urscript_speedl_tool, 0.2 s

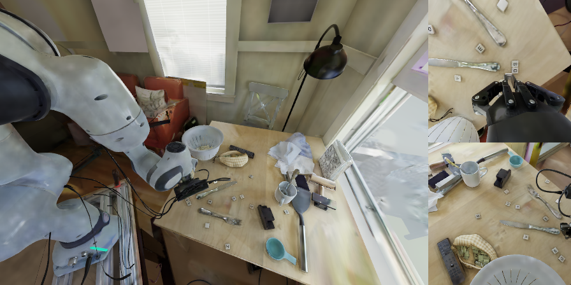R -142 674 340, -1 100 1, -89 0 -46, 17. Camera 709, -1 68 73, 100 2 0

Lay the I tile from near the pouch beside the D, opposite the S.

speedl(in_tool([-0.024, 0.025, 0.041, 0.00, -0.01, -0.06]), a=5)
rq_move(255)
